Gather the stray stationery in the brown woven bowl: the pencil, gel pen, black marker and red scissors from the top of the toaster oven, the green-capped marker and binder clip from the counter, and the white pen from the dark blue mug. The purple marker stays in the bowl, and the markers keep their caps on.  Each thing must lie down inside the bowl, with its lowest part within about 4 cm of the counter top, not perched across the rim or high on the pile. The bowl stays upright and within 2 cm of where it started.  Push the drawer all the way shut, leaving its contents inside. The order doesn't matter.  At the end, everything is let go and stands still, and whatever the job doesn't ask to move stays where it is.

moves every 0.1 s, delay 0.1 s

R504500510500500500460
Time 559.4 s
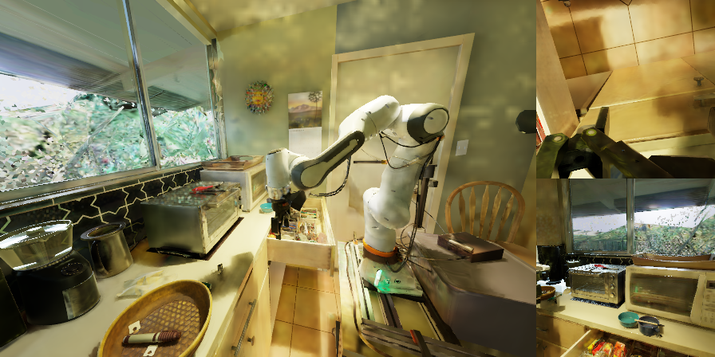C513 R514596406506600508455510411089e622486399

R509501519500500500460
R518501538500499501460
R527502555500498501460
R536501572501497502460
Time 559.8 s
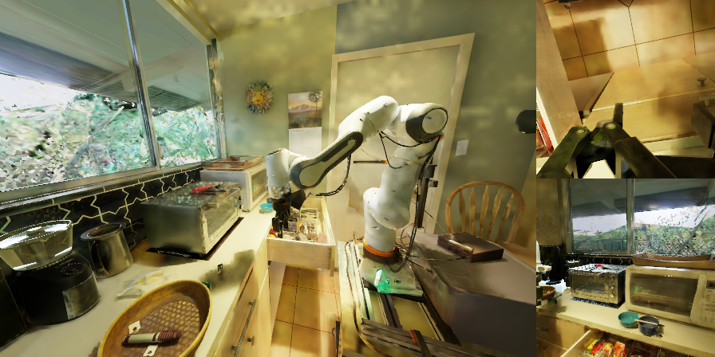C513 R515596411507600506454509412060e623486400

R541500581501496504460
R544500584501495505460
R545500584501494505464
R547502581502494505473
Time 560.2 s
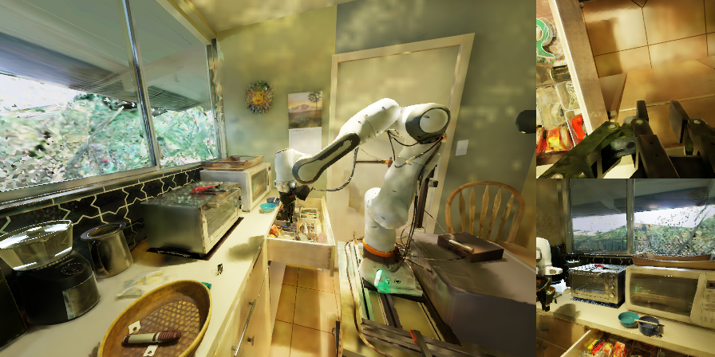C513 R525597434507600505455507411022e628487400

R547504579502494505483
R550508576502493506493
R552510574502493506500
R555512571501493505500
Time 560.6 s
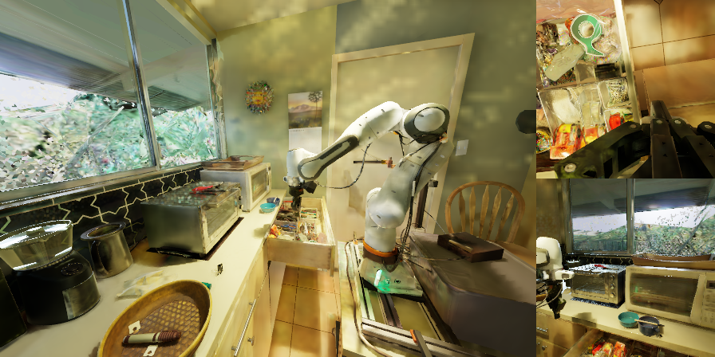C513 R541599461503600504459505409000e634488400

R556514569501493505500
R558516566501493505500
R560519564502493505500
R562524561502493504500
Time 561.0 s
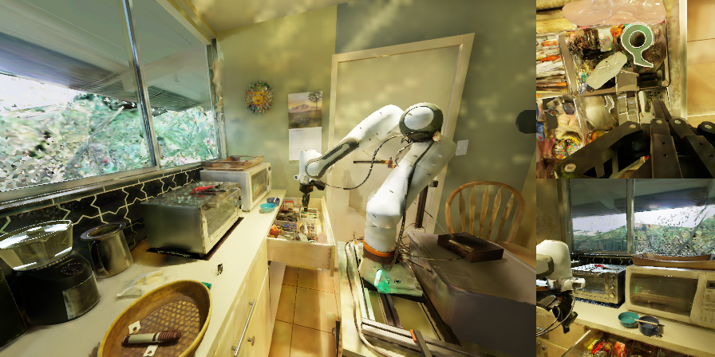C513 R558603481498600503463502407000e635488402

R563527559502493504500
R565530556501493503500
R567532554501493502500
R570533552502494501500
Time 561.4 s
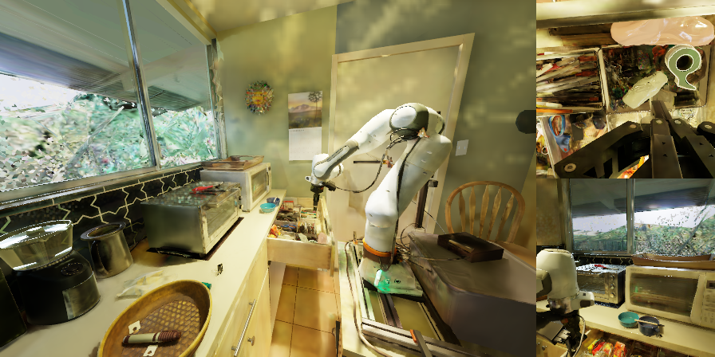C513 R574610495493600502467500406000e635488405

R571533552502494501500
R572534549502495501500
R572535548501495501500
R566533544501496500500
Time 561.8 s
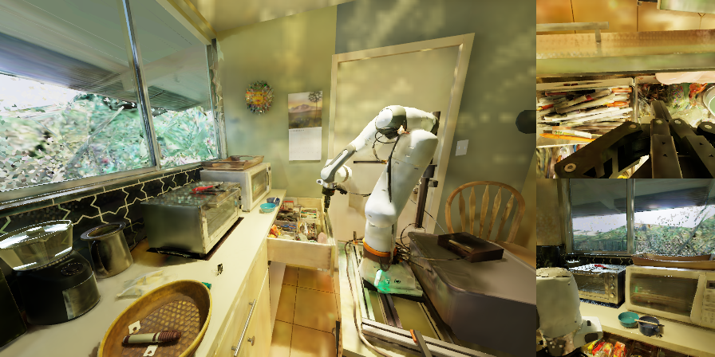C513 R596619508490600502471499404000e630487414

R560531542501496499500
R547525536502496498500
R537520531502496496500
R524513522503497495500
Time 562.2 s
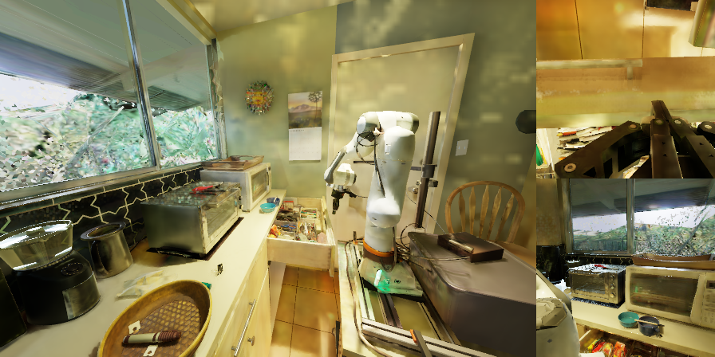C513 R614628518486599501473497404000e619488426

R514507515502497496500
R507503510502498498500
R504500507
R503499506
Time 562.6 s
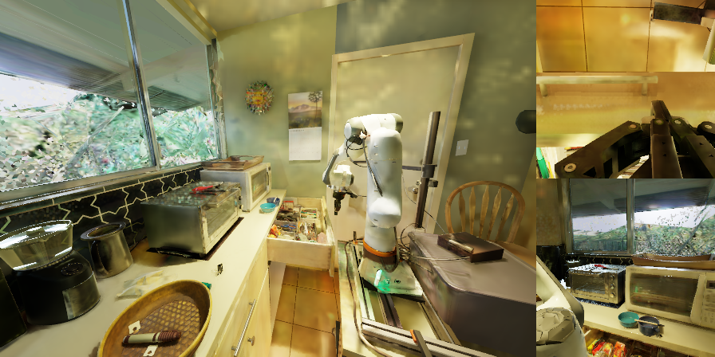C513 R617630521490600501475498403000e611489431

R502498505
R502498504
R501499503
hold
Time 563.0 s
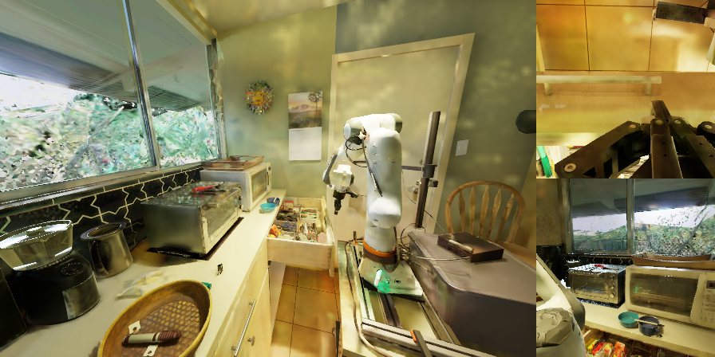C513 R617630522490599502475499403000e611489431

hold
hold
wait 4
R500511499
R500520499
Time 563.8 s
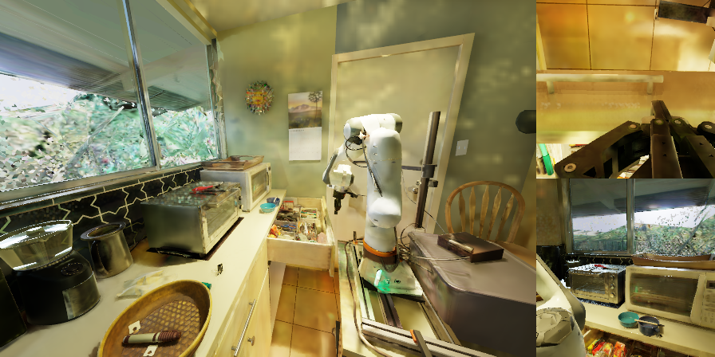C513 R617630522489599503475500403000e610489432

R498533500
R496542500499499497500
R492537502499499496500
R487527505498499496500
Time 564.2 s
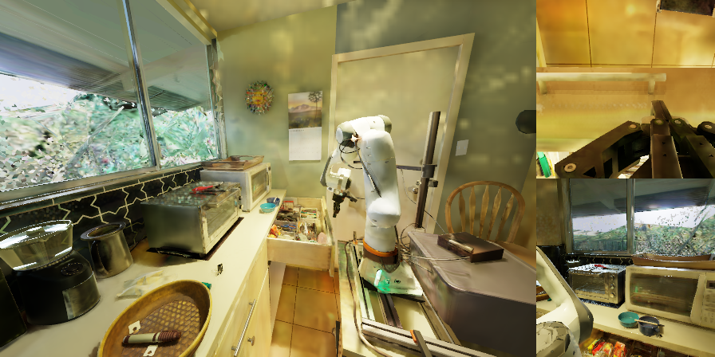C513 R614639521488599504475501403000e602492437

R485515508499499497500
R483505510
R484501509
R483499508
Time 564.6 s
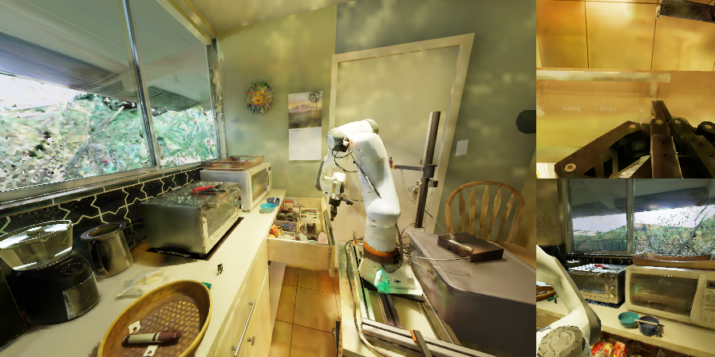C513 R610642523491600503477501403000e595496441

R477499508
R470500509
R457500512
R447501514
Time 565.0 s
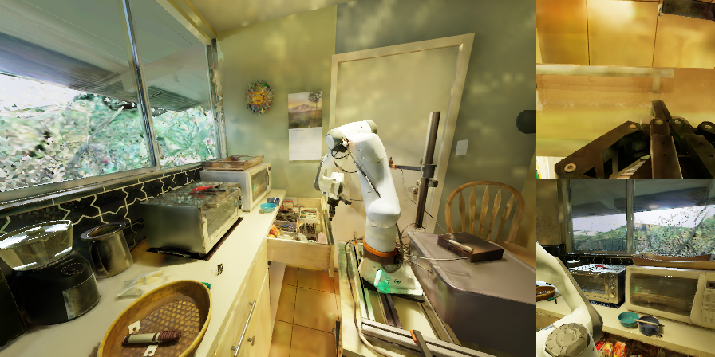C513 R607643524491600503477501403000e593496441

R434502517
R425503519
R420505520500502504500
R418506520500502507500
